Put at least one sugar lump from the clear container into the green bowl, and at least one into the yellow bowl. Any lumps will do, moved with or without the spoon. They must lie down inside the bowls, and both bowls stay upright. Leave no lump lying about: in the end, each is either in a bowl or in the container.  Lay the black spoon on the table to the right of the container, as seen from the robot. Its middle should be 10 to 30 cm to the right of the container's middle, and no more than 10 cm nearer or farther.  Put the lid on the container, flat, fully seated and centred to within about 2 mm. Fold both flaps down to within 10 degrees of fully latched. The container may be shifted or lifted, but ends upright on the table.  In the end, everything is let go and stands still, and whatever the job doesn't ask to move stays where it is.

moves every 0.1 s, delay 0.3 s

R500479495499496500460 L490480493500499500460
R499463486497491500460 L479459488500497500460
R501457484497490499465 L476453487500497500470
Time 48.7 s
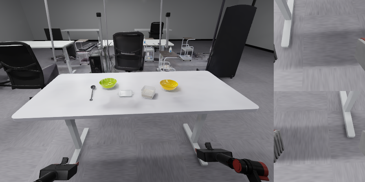C530 R602679381501568573600498500070e607638256 L404692366500569573600499501070e398641240 E500530

R502457485497490499477 L476454486500497500482
R501457485497490499489 L476455486500497500493
R501457484497490499500 L477453487500497499500
R500457484497490500500 L476454487500497500500
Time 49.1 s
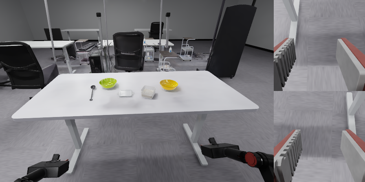C530 R601663377492570571599498512033e613636258 L397676360498569572600499504035e393640238 E500530

R501456486497491500500 L476454486500497500500
R501456486497491499500 L477453486500497500500
R501456486497490499500 L476454486500497500500
R501456485497490499500 L477453487500497500500
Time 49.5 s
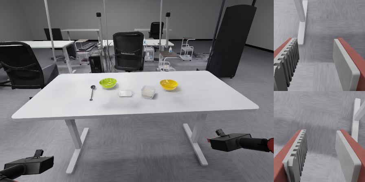C530 R601642371482571568596499527026e621631266 L387657353495570571600499508030e384638239 E500530

R501455486498490499500 L477453487500497500500
R500454487498490499500 L476451488501497500500
R501455486497490499500 L475451488501497500500
R501455486497490500500 L476451488501497500500
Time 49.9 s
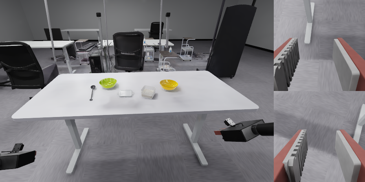C530 R601621366473573563591499541026e627622278 L377638346492572569599499512030e376634247 E500530

R501455486497491500500 L477450488501496499500e531486579
R501476491498495499500 L489469495502497498500
R501497497 L497489502
R501504498 L499497502e495498499
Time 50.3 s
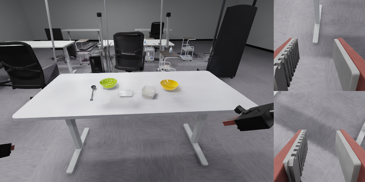C530 R601600360464574556584500554026e631610291 L367618339489572568599501516030e377630265 E500530

R501504498 L499498502e494498498
R501504498 L499498501
R500503499 L499498501
L500498501e494498498
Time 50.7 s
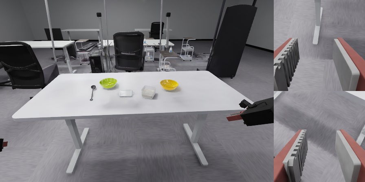C530 R601594359463574556583499556026e632604295 L365613339488572569598500517030e380627275 E500530

Le493499497
Le492499496
Le492499495
Le492499495
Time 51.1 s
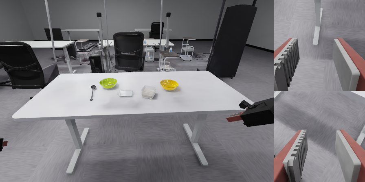C530 R601595359463575555582499557026e632604295 L365613339488571569599500517030e380627276 E500530

L499499501e502499503
L495495503502499500500e505498507
L490490505504497501500e510498511
L486486505505496502500e515496516
L484484505506496502500e519494520
L482483505507495502500e523492523
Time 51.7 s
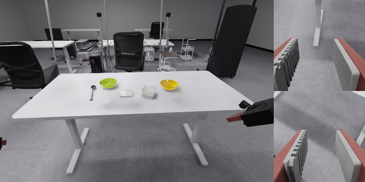C530 R601595359463575555582499557026e632604295 L363611339487570570598500518030e382626278 E500530

L481484503506495501500e527489526
L482487501505494501500e529484529
L485492499504494501500e533482528
L489497498502495499500e533478528
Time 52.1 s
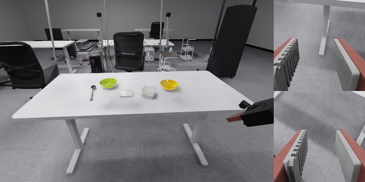C530 R601595359463575555582499557026e632604295 L356604342480563575597502525030e391623286 E500530

L494501497500497499500e533474528
L500505497499499499500e534472525
L507509498498500497500e534470522
L512511498496502497500e533468520
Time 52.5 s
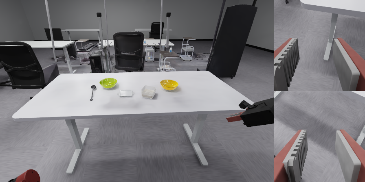C530 R601595359463575555582499557026e632604295 L349602341473559576595502532030e404615298 E500530

L518513498495504497500e531468516
L521512499495505497500e528470512
L522511500495506497500e525472509
L523509500496507498500e522475507
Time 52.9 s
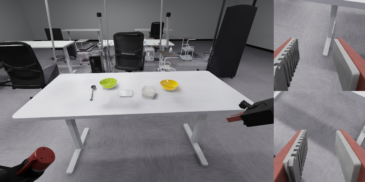C530 R601595359463575555582499557026e632604295 L352606340476564573595502530030e418603307 E500530

L520506500497506498500e518480504
L515504500498504498500e512486502
L509503500499503499500e508492501
L504501500e504497500
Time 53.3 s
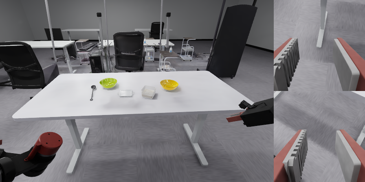C530 R601595359463575555582499557026e632604295 L361611339485570570598500521030e428592310 E500530

hold
hold
hold
hold
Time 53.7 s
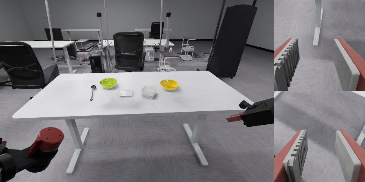C530 R601595359463575555582499557026e632604295 L364612339488571570598499518030e431589311 E500530

B505498499
B509496499
B514494500
B517493500
B518492500
B518492500
B517492500
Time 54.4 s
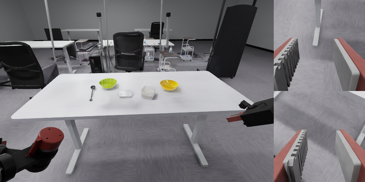C530 R598595357463575555582499557026e629604293 L362612336488571570598499518030e428589309 E500530

B517492500
B517492500
B517492500
B518492500
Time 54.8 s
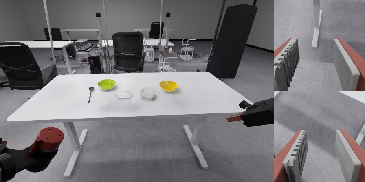C530 R600597355463575555583499556026e630606291 L363614337488571570599499517030e429590309 E500530

B518492500
B518492500
B517492500
B517492500
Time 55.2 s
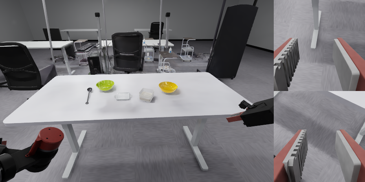C531 R600594359462575555582499557026e632603295 L364611337487571569598499519030e431588310 E500530

B517492500
B517493500
B518493500
B518492500
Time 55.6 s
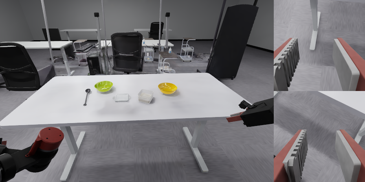C530 R600595363463575555582499557026e631604299 L364612342488571570598499518030e430588315 E500530

B518492500
B518492500
B517492500
B517492500
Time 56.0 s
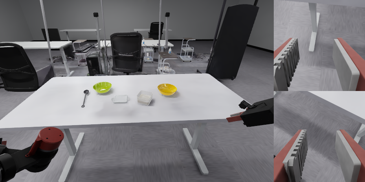C531 R598592356463575555583499556026e628601292 L361609338489571570599499517030e427586310 E500530

B517492500
B517492500
B518492500
B518492500
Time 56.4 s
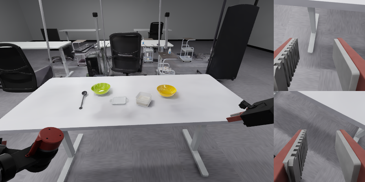C530 R599594356462575555582499557026e630603292 L362611333487571569598499519030e429587307 E500530

B518492500
B518492500
B517492500
B517492500
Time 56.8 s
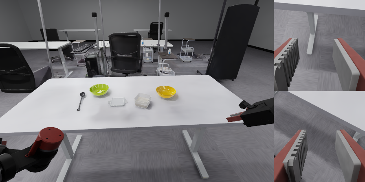C531 R601597357463575555582499557026e631606293 L364614337488571570598499518030e431591309 E500530

B517492499
B517493500
B518493500
B518493500
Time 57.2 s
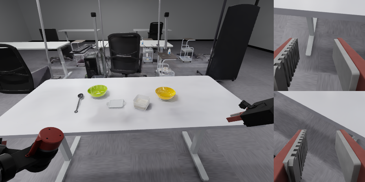C530 R600597358462575555582499558026e631606295 L363614335487571569598499519030e430591309 E500530

B518492500
B517492500
B517492500
B517492500
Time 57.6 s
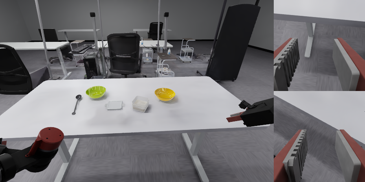C530 R599599358462575555582499557026e631608295 L363615336487571569598499519030e430592309 E500530

B517492500
B518492500
B518492500
B518492500
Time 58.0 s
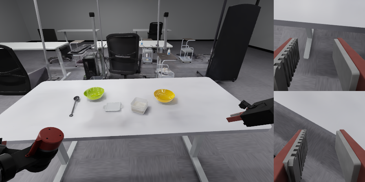C530 R600601357463575555582499557026e630610293 L363617337488571570598499518030e429594309 E500530

B518492500
B517492500
B517492500
B517492500
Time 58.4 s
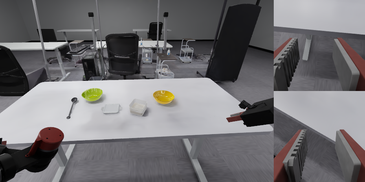C531 R598593355463575555583499556026e628602291 L361610335488571570598499517030e427587307 E500530

B517492500
B518492500
B518492500
B518492500
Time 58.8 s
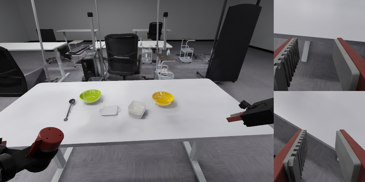C530 R599598356463575555582499557026e629607292 L362614336488571570598499518030e429591308 E500530

B517492500
B517492500
B517492500
B517493500
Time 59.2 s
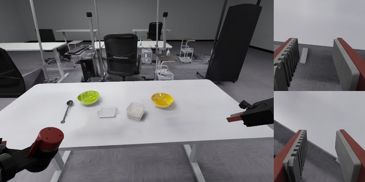C529 R601596357463575555583499556026e631605293 L364613338488571570598499517030e430589310 E500530

B518493500
B518492500
B518492499
B518492500
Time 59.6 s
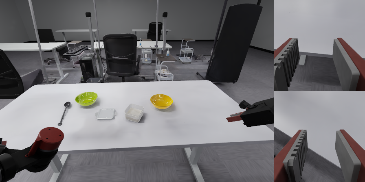C530 R595596361463575555582499557026e626605297 L359612340488571570598499518030e425589313 E500530

B517492500
B517492500
B517492500
B517492500
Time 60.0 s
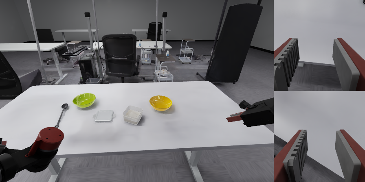C530 R599597356463575555583499556026e630606292 L363614336488571570598499518030e429590308 E500530

B518492500
B518492500
B518492500
B517492500
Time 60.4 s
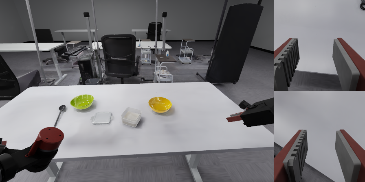C529 R601597358462575554582499558026e632606295 L364614335487571569598499519030e431590308 E500530

B517492500
B517492500
B517493500
B518493500
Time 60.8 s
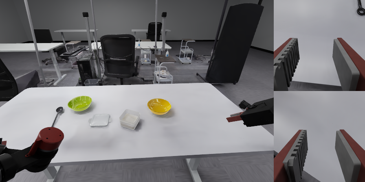C530 R599597356463575555582499557026e630606292 L362614335488571570598499518030e429590307 E500530

B518492500
B518492500
B518492500
B517492500
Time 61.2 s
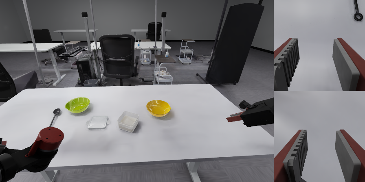C529 R601593356463575555582499557026e632603292 L364610335488571570598499518030e431587308 E500530

B517492500
B517492500
B517492500
B518492500
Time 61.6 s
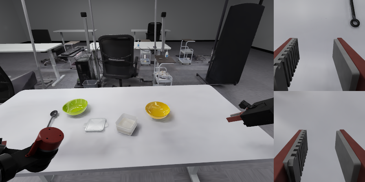C530 R600595356462575555582499557026e632604293 L364612334487571569598499519030e431589307 E500530

B518492500
B518492500
B517492500
B517492500
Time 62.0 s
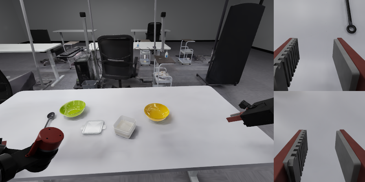C532 R601602356463575555582499557026e631611292 L364619336488571570598499518030e430595308 E500530

B517492500
B517492499
B518492500
B518493500
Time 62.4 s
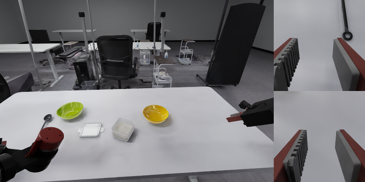C530 R602597358463575555582499557026e633606295 L365613337487571569598499518030e432590309 E500530

B518493500
B518492500
B517492500
B517492500
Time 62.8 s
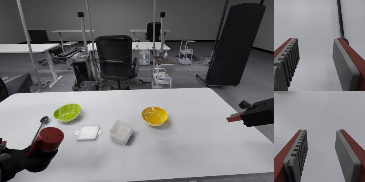C531 R598599352463575555583499556026e629608288 L361616334488571570599499517030e428592306 E500530

B517492500
B517492500
B518492500
B518492500
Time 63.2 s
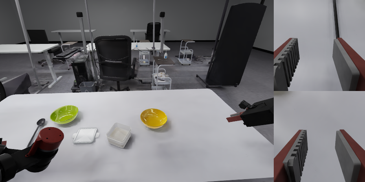C530 R598598359463575555582499557026e629607295 L361614338488571570598499518030e428591310 E500530

B518492500
B518492500
B517492500
B517492500
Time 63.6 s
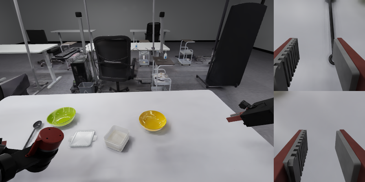C531 R601594358463575555582499557026e632603294 L365610336487571569598499518030e431587309 E500530

B517492500
B517492500
B518492500
B518493500
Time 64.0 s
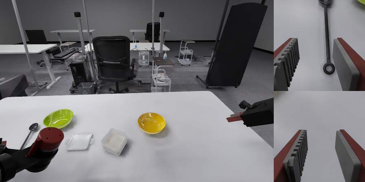C530 R600599358463575555582499557026e630608295 L363615337488571570598499518030e430592310 E500530

B518493500
B517492500
B517492500
B513494500
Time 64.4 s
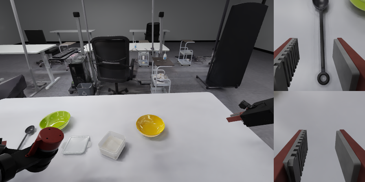C531 R601597358462575554582499558026e633606295 L365614335487571569598499519030e432590308 E500530

B508496500
hold
hold
hold
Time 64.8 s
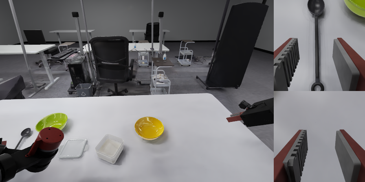C531 R600597353463575555582499557026e631606289 L363614332488571570598499518030e430590305 E500530

hold
L497511504499499501500e504512493
L493535512e509538479
L495553515e510553466
L499546509500499499500e510543468
L501522502e505519484
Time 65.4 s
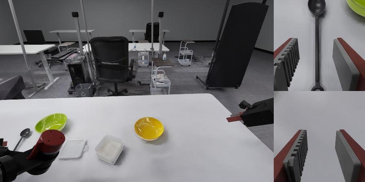C530 R599597356463575555582499557026e629606293 L361618338487571569598500519030e430594306 E500530

L501505500
hold
hold
hold
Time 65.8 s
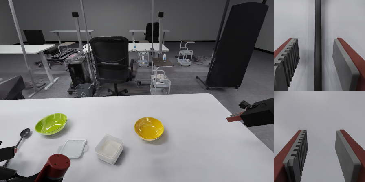C530 R599597356463575555582499557026e629606293 L360632341487572568598499520030e432608297 E500530

L499501500
L499503500
L500504499
L500503499
L500503500
L499503500
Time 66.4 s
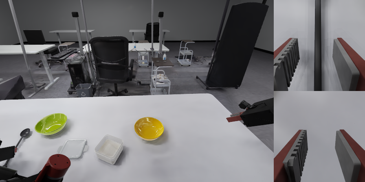C530 R599597356463575555582499557026e629606293 L360632341486571569598499520030e433608297 E500530

L499502500
L500502500e503495502
L500503500e504495502
L500502500
